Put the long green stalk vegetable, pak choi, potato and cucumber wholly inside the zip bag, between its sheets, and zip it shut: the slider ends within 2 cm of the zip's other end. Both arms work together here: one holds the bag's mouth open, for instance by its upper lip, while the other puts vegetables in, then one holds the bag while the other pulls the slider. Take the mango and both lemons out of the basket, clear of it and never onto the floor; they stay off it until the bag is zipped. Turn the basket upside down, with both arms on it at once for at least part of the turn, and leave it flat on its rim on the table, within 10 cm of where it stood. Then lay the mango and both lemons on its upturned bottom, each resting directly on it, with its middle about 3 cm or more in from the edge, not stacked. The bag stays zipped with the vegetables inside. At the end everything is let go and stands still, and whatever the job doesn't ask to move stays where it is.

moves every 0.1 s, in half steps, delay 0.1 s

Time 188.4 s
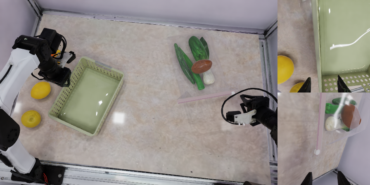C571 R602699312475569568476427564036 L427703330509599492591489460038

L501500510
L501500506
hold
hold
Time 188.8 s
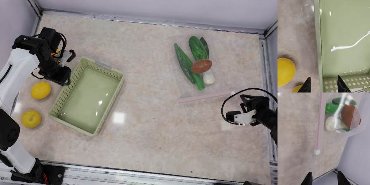C571 R602699312475569568476427564036 L427703331509599494591489460038

hold
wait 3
R485490493491504513500 L500522498
R475480490482508526500 L498540498
R475478488482508526500 L498540500
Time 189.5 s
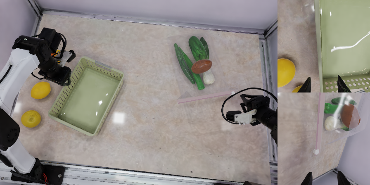C571 R603698313475569568478427565036 L427704331509599493591489460038

R466482483477508532500 L501536506
R457492474473506535500 L505530512506502497500
R455492474471506535500 L507532507
R462494478477504530500 L507524507
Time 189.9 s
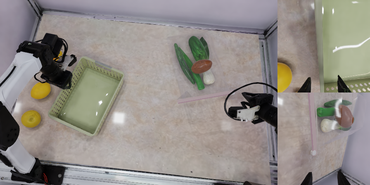C571 R601694313471570565489430571036 L426710330509599492591489460038

R464498477481504528500 L507520509
R466502477480502526500 L507518507
R464500479480502526500 L509520505
R464494483482502524500 L508520503
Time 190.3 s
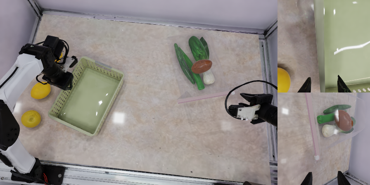C571 R598692311467572561498435576036 L426714330509599493591489460038

R462494484484502524500 L508520503
R464496483484502524500 L508518503
R470500483486500519500 L506512503502500500462
R477500486489500515500 L509506505502500500462
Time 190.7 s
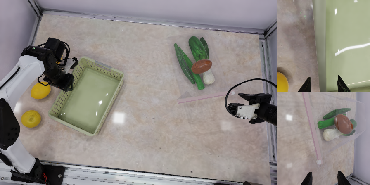C571 R595691310463572558504439579036 L426716330509599493591489460031

R481502488493498511500 L506502503502500500477
R481504490495498511500 L506502503
R481502490495496509500 L504502504
R481502490495496509500 L504502504
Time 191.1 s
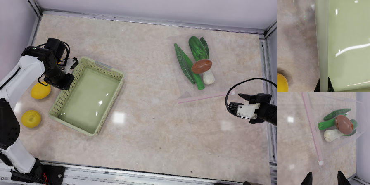C571 R595691310462572558507440580036 L426717330509599494591489460005

R483504490495496507500 L504502504
R489502493496498504500 L504502504
R496502496 L504502504
L504502504
